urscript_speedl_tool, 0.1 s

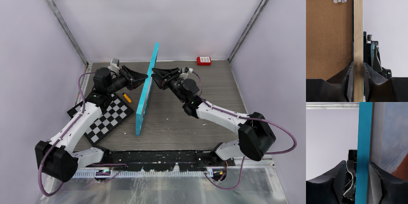R -4 527 464, -59 -13 80, -13 99 7, 38. L -53 527 437, 76 12 64, 18 -98 -3, 15. Camera 856, -2 87 50, 100 2 0

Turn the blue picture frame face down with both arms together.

speedl(in_tool([0.055, 0.064, -0.101, -0.24, -0.17, -0.03]), a=5) # right
rq_move(145) # right
speedl(in_tool([0.001, -0.003, -0.002, 0.03, 0.03, 0.01]), a=5) # left
rq_move(255) # left
